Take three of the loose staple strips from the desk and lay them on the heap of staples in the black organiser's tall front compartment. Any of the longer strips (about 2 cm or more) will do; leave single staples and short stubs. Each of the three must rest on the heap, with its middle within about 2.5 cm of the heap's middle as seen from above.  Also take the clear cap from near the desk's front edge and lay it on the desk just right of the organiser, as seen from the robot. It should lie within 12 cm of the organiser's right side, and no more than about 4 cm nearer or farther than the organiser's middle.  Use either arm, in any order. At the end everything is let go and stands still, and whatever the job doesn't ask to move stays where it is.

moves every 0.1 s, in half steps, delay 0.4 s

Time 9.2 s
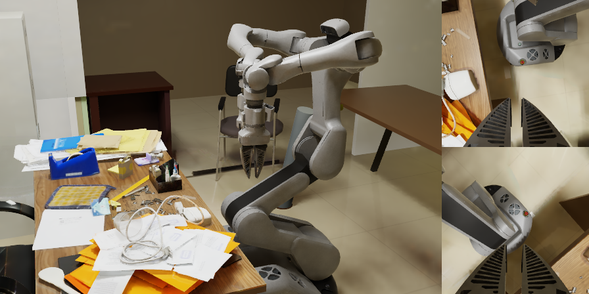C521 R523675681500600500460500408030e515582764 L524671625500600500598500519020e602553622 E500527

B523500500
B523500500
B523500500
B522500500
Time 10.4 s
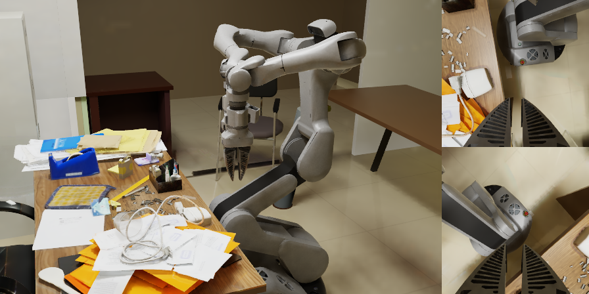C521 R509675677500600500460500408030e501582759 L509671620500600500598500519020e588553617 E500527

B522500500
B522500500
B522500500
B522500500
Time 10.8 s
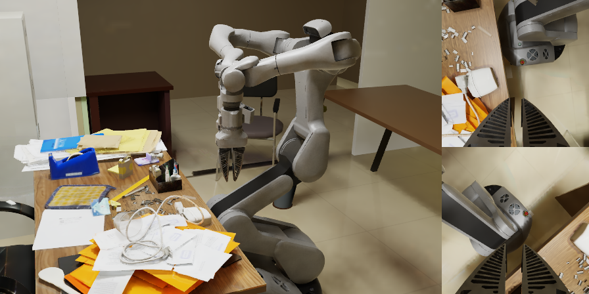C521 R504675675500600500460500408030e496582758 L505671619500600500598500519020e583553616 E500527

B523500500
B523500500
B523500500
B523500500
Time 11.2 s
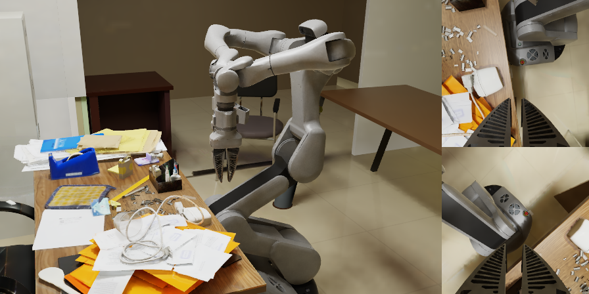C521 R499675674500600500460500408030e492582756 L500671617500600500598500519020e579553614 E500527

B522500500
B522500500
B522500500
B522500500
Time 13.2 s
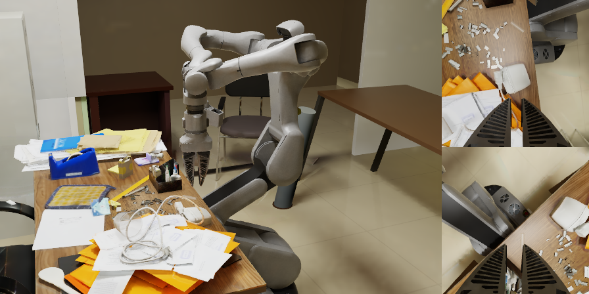C521 R476675666500600500460500408030e468582748 L476671609500600500598500519020e555553606 E500527

B522500500
B518500500
B513500500
B508500500
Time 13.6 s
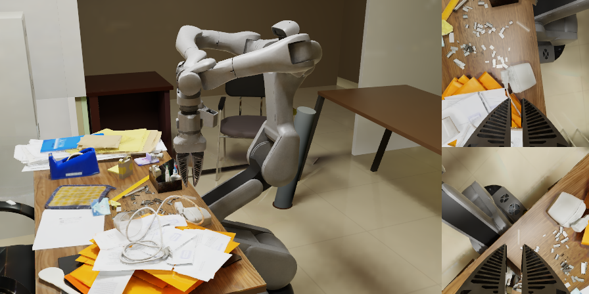C521 R471675664500600500460500408030e463582747 L472671608500600500598500519020e550553605 E500527

hold
hold
hold
hold
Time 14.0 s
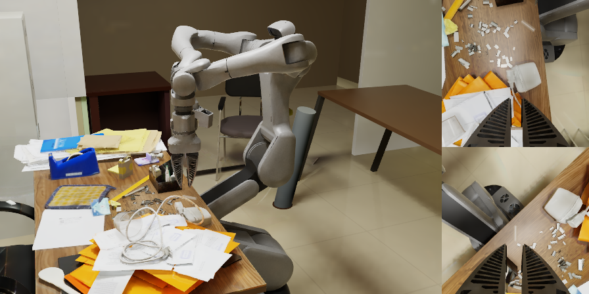C521 R468675663500600500460500408030e460582746 L468671607500600500598500519020e547553604 E500527

R500514500
R500530500
R502560501
R504580499e506516489
R506586500e506516487
R503572497
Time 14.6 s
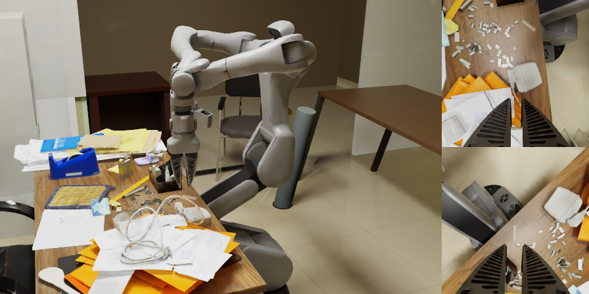C521 R467678663500600500460500408030e460584745 L468671607500600500598500519020e547553604 E500527

R507562498
R508556501
R504538499
R503526499e505500491
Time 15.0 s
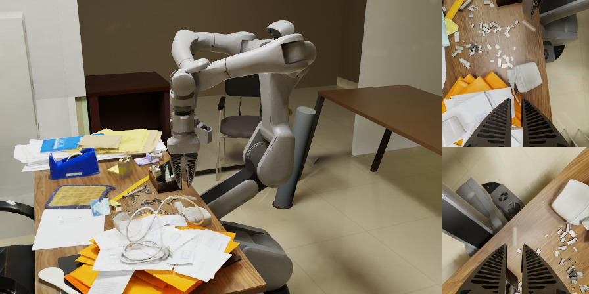C521 R467693663500600500460500409030e460588744 L468671607500600500598500519020e547553604 E500527

R501512498e505492491
R499500497
hold
hold
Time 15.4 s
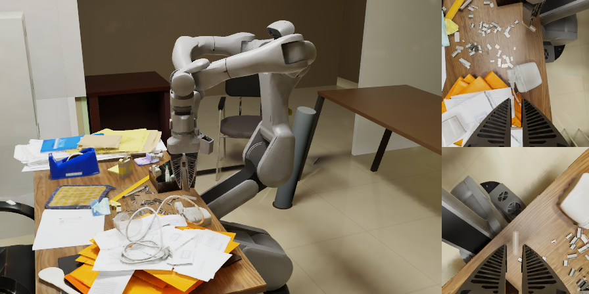C521 R468702664501600500460501409030e461592743 L468671607500600500598500519020e547553604 E500527

hold
R500508500
R498514499
R498524499
R499530497
R501528498
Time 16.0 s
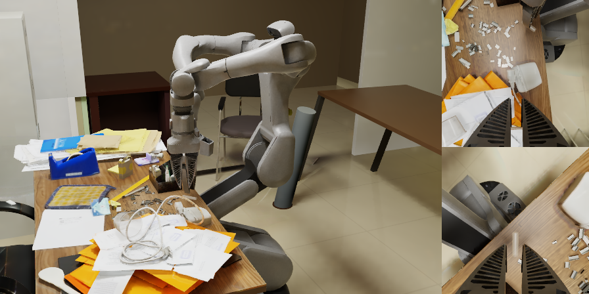C521 R468702663500600500460500408030e461592742 L468671607500600500598500519020e547553604 E500527

R501524498
R501516498
R500512500
R500506500
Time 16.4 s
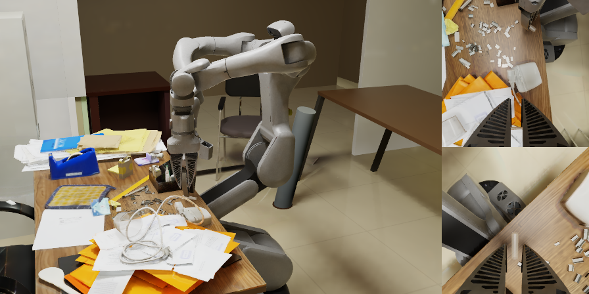C521 R468707663500600500460500409030e462594742 L468671607500600500598500519020e547553604 E500527

hold
hold
hold
hold
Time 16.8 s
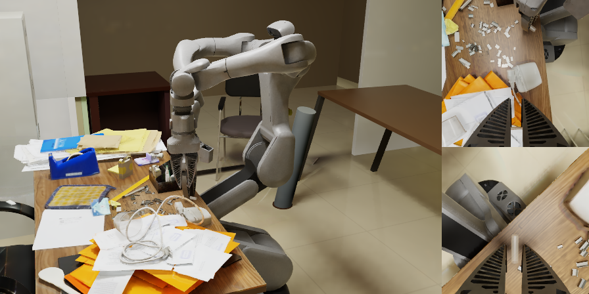C521 R468709663500600500460500409030e462596742 L468671607500600500598500519020e547553604 E500527

R498502499500500500478
R498500499500500500478
R500500500502500501491
hold
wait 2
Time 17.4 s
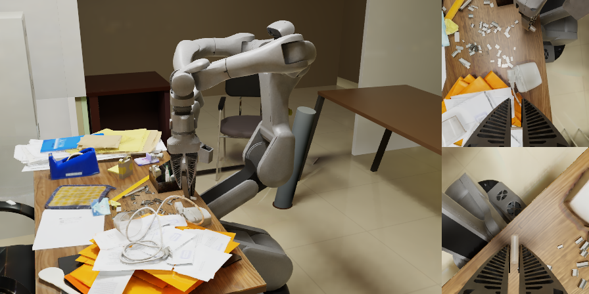C521 R468709663500600500460500409012e462596742 L468671607499600500598500519020e547553604 E500527

hold
R498482506
R496462507
R491424508 Le490480511
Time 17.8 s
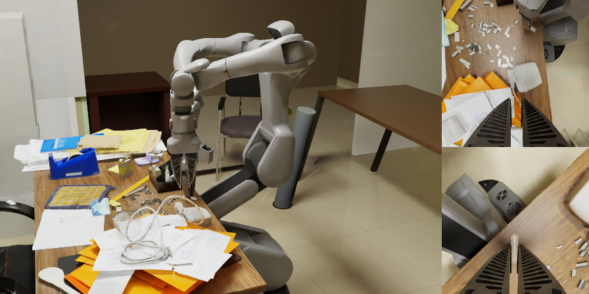C521 R468709663500600501460501408012e462595742 L468671607499600500598500519020e546552604 E500527

R490398511 Le487474515
R480386523 L492490497
R472384533
R457414561 L503504503
R445444585e476428593 L501506509e481474519
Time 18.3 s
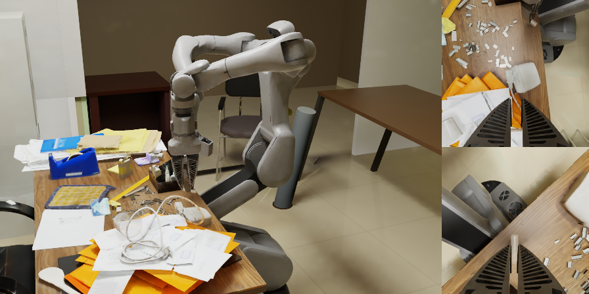C521 R467697665501600501460502408012e460588745 L468672607500600500598500519020e546551604 E500527

R439474602e480442605 L496508520501504498500e475470523
R434480598 L487500521497508501500
R436490599 L486506531500510500500
R436492599 L491514541501512498500
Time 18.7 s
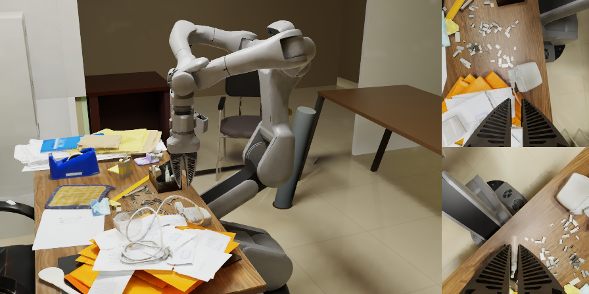C521 R460682678501600502460502408012e456576757 L468672608500600501598500519020e545549606 E500527

R438492599 L489518547501518498500
R438490599 L489520553501522498500e462482527
R438492599 L487522559501526498500e456480530
R438496599e524488588 L485520558498530499500
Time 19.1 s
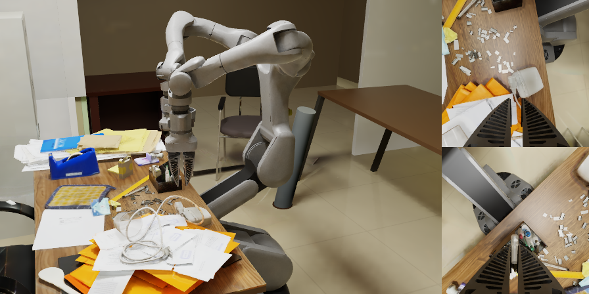C521 R448681699500600502460502408012e454569777 L465672613500600500599501512020e540546609 E500527

R447526586e520500568 L484522562500530500500
R448550567 L486522561501530498500
R469572542 L488522557499526497500
R486584523 L485522552499524497500
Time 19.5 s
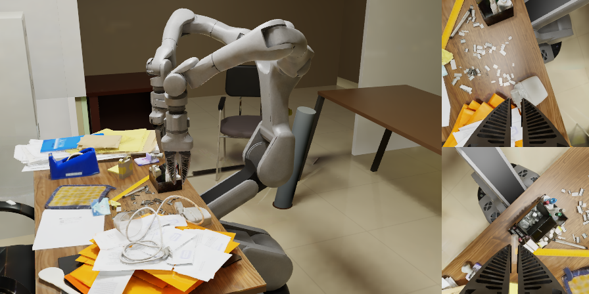C521 R436681720501600502460503408012e456569795 L461676624499600500600501495020e533545613 E500527

R496580511 L487522544498520499500
R497572508 L489520541500516500500
R499556504 L493516535501512498500
R499546504 L495514528501508498500
